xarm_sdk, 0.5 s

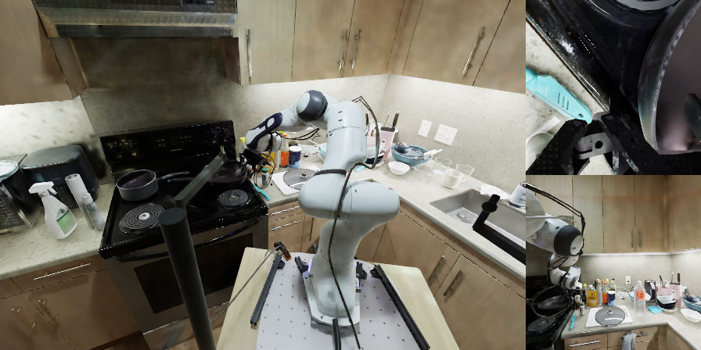R 607 403 132, 2 38 -93, 7 92 38, 57. Camera -523 156 811, 85 12 -52, 13 -99 0
arm.set_servo_cartesian([606.7, 402.8, 131.9, 157.7, -0.7, 175.9])
arm.set_gripper_position(548)

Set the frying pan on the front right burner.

arm.set_servo_cartesian([615.3, 414.2, 107.3, 157.4, 0.1, 174.8])
arm.set_gripper_position(538)
